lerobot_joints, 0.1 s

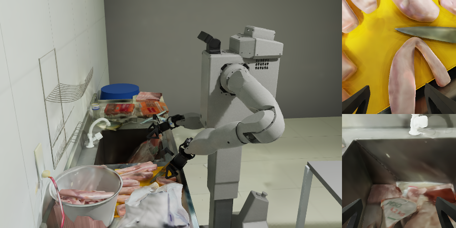R joints 31 -3 -2 125 -5 -27 0, 443 -237 96, 92 1 -39, 0 -100 -2, 89. L joints 37 86 -80 -131 76 26 -22, 372 278 94, 47 -26 -84, -52 -86 -2, 66. Torso joints -135. Base. Camera 573 1723 950, -13 -93 -34, -99 14 0
{"right_j1.pos": 30.9, "right_j2.pos": -2.7, "right_j3.pos": -2.0, "right_j4.pos": 125.2, "right_j5.pos": -4.6, "right_j6.pos": -27.2, "right_j7.pos": -0.2, "right_grip.pos": 99, "left_j1.pos": 37.2, "left_j2.pos": 86.3, "left_j3.pos": -80.3, "left_j4.pos": -131.2, "left_j5.pos": 76.2, "left_j6.pos": 25.5, "left_j7.pos": -22.5, "left_grip.pos": 73, "t1.pos": -135.0, "forward.pos": 0.0, "left.pos": 0.0, "turn_left.pos": 0.0}

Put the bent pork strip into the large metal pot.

{"right_j1.pos": 30.9, "right_j2.pos": -2.7, "right_j3.pos": -2.0, "right_j4.pos": 125.2, "right_j5.pos": -4.6, "right_j6.pos": -27.2, "right_j7.pos": -0.2, "right_grip.pos": 99, "left_j1.pos": 36.5, "left_j2.pos": 83.2, "left_j3.pos": -81.1, "left_j4.pos": -128.4, "left_j5.pos": 75.1, "left_j6.pos": 24.8, "left_j7.pos": -22.5, "left_grip.pos": 73, "t1.pos": -135.0, "forward.pos": 0.0, "left.pos": 0.0, "turn_left.pos": 0.0}
